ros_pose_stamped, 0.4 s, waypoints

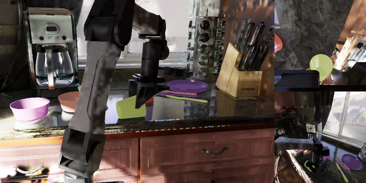R 282 -149 51, -10 10 -99, -98 -19 8, 74. Camera -456 -73 298, 96 -11 -27, -12 -99 0
pose: {position: {x: 0.2820, y: -0.1487, z: 0.0505}, orientation: {x: -0.768, y: 0.637, z: 0.072, w: 0.005}}
gripper: {position: 0.0740}

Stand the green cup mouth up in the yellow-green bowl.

pose: {position: {x: 0.2906, y: -0.1513, z: 0.0556}, orientation: {x: -0.777, y: 0.623, z: 0.074, w: 0.050}}
gripper: {position: 0.0739}
